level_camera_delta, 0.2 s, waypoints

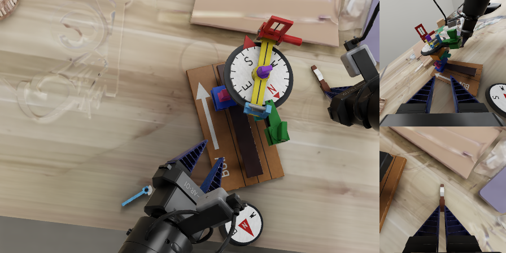R 376 830 211, -25 87 42, 87 1 50, 13. L 122 723 77, 52 35 78, 67 40 -63, 41. Camera 847, 12 98 16, 99 -12 0

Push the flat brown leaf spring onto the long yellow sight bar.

R500490500500500500487 L495495510495503505486
